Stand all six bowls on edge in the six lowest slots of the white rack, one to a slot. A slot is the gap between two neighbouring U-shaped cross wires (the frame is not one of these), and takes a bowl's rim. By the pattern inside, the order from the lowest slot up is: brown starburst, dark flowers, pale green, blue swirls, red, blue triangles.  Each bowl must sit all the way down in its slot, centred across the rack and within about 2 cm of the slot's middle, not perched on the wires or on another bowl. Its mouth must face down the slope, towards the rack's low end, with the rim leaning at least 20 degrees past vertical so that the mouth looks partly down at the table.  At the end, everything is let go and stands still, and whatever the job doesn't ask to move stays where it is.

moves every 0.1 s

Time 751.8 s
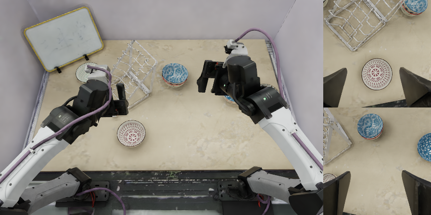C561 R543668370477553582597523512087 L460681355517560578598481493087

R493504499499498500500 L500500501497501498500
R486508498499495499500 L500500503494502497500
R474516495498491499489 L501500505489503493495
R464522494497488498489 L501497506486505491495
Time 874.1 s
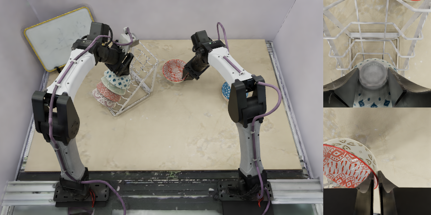C561 R527722410480593530570535437005 L464698404551575542563501423048

L503507503
L503506503
L503506503
L500500498
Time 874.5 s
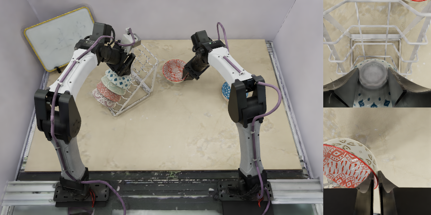C561 R527722410480593530570535437005 L465700406550576543563503422048

L500500497
L500500497
L500500497
L500500497
L500500497
L500500497
L499500497
R500502499 L500500497
L500500497
L500500497
L500500498
L500500497
R502499500502498499496 L500500499
R503497500505496498496 L501500500
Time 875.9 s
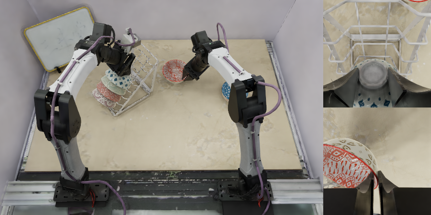C561 R527722410480593530570535438005 L465700406550575543563503422048

R506494500510494497496 L501500500500500500514
R508489502515492497496 L501500500500500500513
R510483505520490496496 L500497500500500500513
R511480509524488496496 L499492500
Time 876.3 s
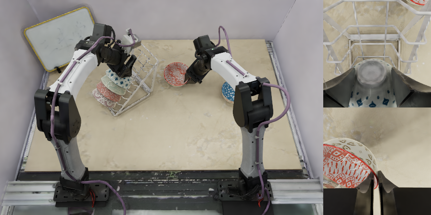C561 R530721406479591536576538447005 L466700406551575542562502422060

R511480510526487497496 L495483498
R513481511527486497496 L492474495
R514481511527486498496 L486464491
R515480512528486499496 L481456487
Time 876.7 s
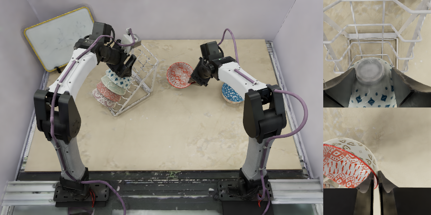C561 R534718404476583551583544466005 L466698404551576540561501421060

R513478510528485500496 L490452487499494497500
R510476508528484501496 L500451487496490493500
R506474506528484501496 L515460489493485488500
R504472505529484501496 L524470489488480485500
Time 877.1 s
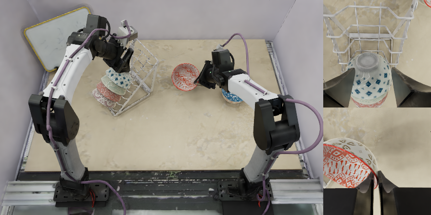C561 R539715401469571563587548488005 L466689402553574541565495425060

R502472502529484501496 L533479487485479484500
R501471501529484501496 L537480487485478483500
R500471500529484501496 L536480488485476483500
R499471499530484501496 L533481490486475483500
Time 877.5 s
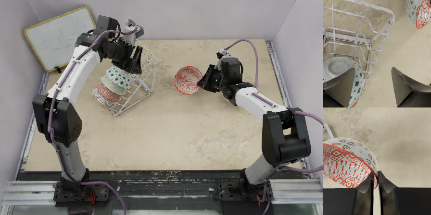C561 R541711397460557571587548510005 L477687397557573538574475438060

R499471497530484501496 L532481490485475484505
R499470495530485501496 L530483488485475485505
R498468494530485501496 L528483489484475486505
R497467493531485500496 L527483489483474487500
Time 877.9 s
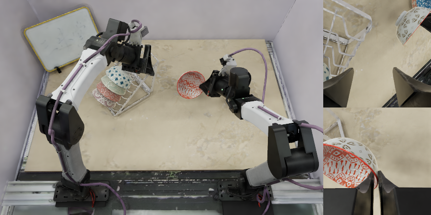C561 R542707392450541576584544531005 L488686391560572535578455457065

R497467492531485500496 L526483491483474488500
R497468490531485499496 L525483492482474489500
R496467489531486499496 L525484493482474489500
R495466488531486499496 L525484494482474490500
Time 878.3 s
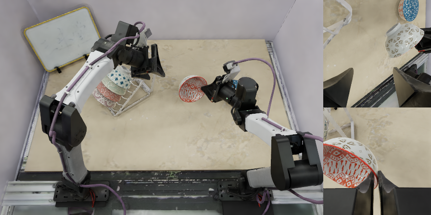C561 R543701386441524577580533551005 L498685386562572532578441481065

R493464486531486499496 L526485495482474490500
R492464485530487499496 L526486497482474491500
R494470490524490499496 L518487502487479493500
R493472491522492499496 L515488505489480494500
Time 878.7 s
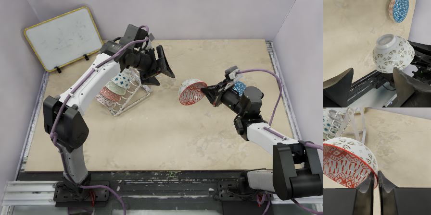C561 R541694381432508573573519566005 L506683381563572528575433504065

R493475494519494499496 L513489508491482495500
R493479493517495500496 L513490508492483495500
R493482495514495500496 L512491508494485496500
R494484497512496501496 L510491510495486497500
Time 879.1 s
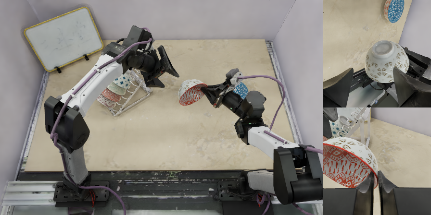C561 R540690378429498570570509571005 L509682379564572527570431517065

R494486499510497501496 L508493511496487498500
R494488498509498501496 L507494511497488499500
R493488498509498501496 L508494511497489499500
R493488498509498501496 L508494511497489499500
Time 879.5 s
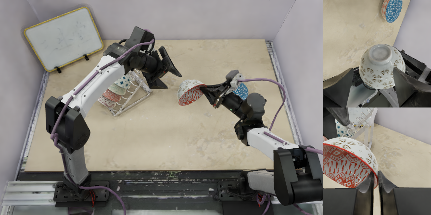C561 R538687377427494568568504573005 L512682378564572526568431525065

R494489500508498501496 L507494512498490499500
R496492501506499501496 L504494513500491500500
R498495502504500501496 L502494514501492500500
R499498503 L501494515502493501500
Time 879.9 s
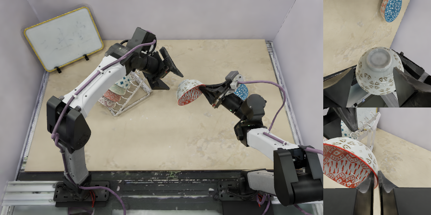C561 R537685376426490566566501575005 L513682378564572526566431529065

R499499503 L501494515503493501500
R499499504 L500494515503493501500
R499500504 L500496512502494501500
R499502504 L500497508502496501500
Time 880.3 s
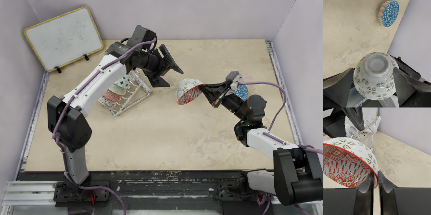C561 R537683376425488565566499575005 L513680380562572530565431531065

R500504504 L500499505
R501504503
R501502503
R502501502
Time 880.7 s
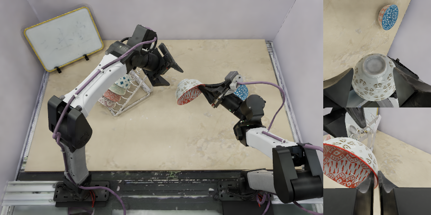C561 R537684376425489566566499575005 L513680382561572532565431532065

R501500502
hold
hold
hold
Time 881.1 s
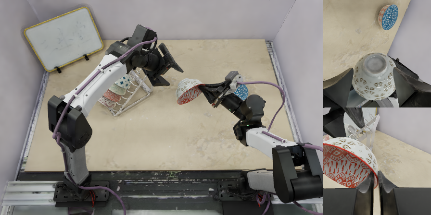C561 R537684377426489566567499574005 L513680382561572532565431532065

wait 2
L507503498500501499500
L514505498
L518508496
L518512496499501499500
L514511498
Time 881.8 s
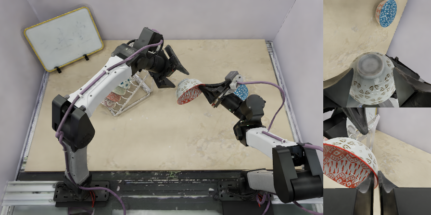C561 R537685377426489566567500574005 L519681380563571531565430529065

L507509501
L504512500
L503514499498499502500
L505516497497499502500
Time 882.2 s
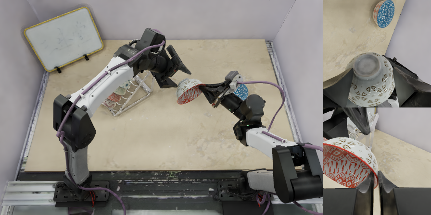C561 R537685377427490567567500574005 L520682380564570532564429529066

R499498499 L506517496497500502500
R499497499 L505516496497500502500
R499497499 L504514496
R498496499 L503513496498500501495
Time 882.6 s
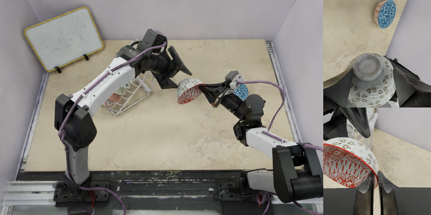C561 R537685377427490568568501573005 L521683380563571531565430529065

R498496499 L503513496498500501495
R498496499 L504513496498500501491
R498496498 L504511496498500501495
R499497499 L503508497498500500492
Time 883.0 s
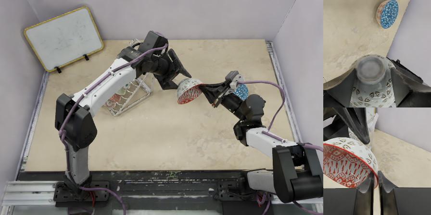C561 R537685377427489567568501574005 L521685380562572531565431530057

R499498499 L503506497499500500495
R499498500 L503506497499500500492
L503505497499501499495
L503502497499501499460
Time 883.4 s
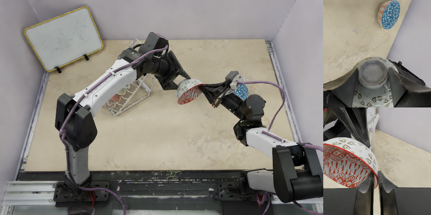C561 R537685377426489567567500574005 L521686380561573531565431531050

L503501497499501499460
L503500497500502499460
L503500497500502499460
L503500496500502499460
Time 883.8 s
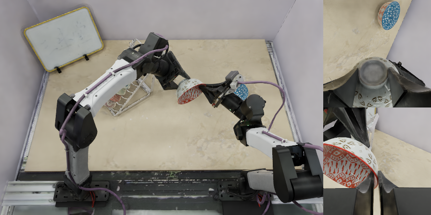C561 R537685377426489567567500574005 L521686380561572531565431532049

L503500497
L503500496
R499498499 L502499496
R499498499 L502499496
R499498499 L502499496
R499498499 L502499496
R499498499 L502499496
R499498499 L502499496
R499498499 L502499496
R499498499 L502499496
R499498499 L502499496
R499498499 L502499496
R499498499 L502499496
R499498499500499500522 L502499496
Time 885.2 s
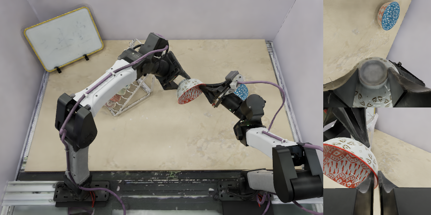C561 R537685377427489567568500574005 L522687380562572531565431532049

R499498499500499500522 L502499496
R499499499500499500520 L502499496
R506511501497503499500 L496496504
R508515504495505498500 L492497506
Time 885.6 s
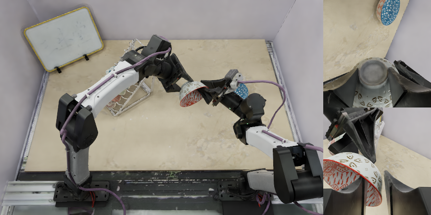C561 R535681376423485562563498577026 L524687377564572528565430530049

R508516504495505498500 L492498506
R507515503495504498500 L493498506
R509515500496504498500 L494498505
R511515497496504499500 L495498504
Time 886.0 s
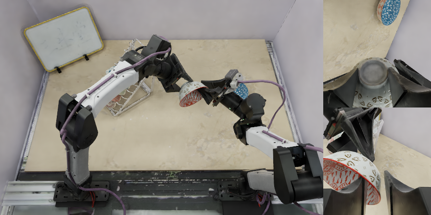C561 R536682376424487564565499576026 L524687377563572528565431530049

R518514489497503499500 L495496506
R522511482 L495494508
R525510479 L493491513
R523510477497498499500 L492487518502500499490
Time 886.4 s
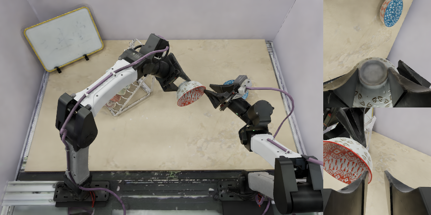C561 R544683373428486569569497572026 L521687379562573528566432531049

R523515485492498499500 L487484520506503500490
R523519492489498499500 L482482519510506501490
R524523501485500499500 L476480515515510503490
R525526507482501499500 L472478513518513503490
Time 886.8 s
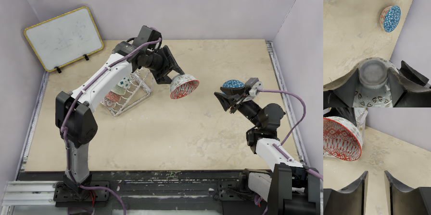C561 R554686372432491573573501569026 L515685385561573531569432523049

R526525513481502499500 L470474511522516504490
R528521519481503499500 L468469509524517503490
R529522522481503499505 L469462507527518503490
R530524522481503499505 L469456504528518502490
